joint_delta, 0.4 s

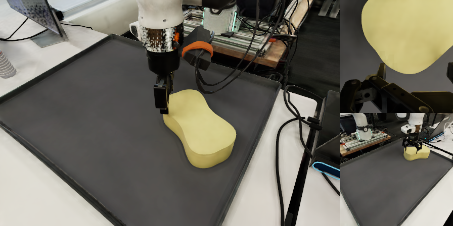R joints 9 25 2 -120 -5 146 78, 580 120 82, 2 0 -100, 89 46 1, 89. Camera 883 367 452, -54 -43 -73, -57 82 -6

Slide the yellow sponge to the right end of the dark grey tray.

R552492510521500462571500
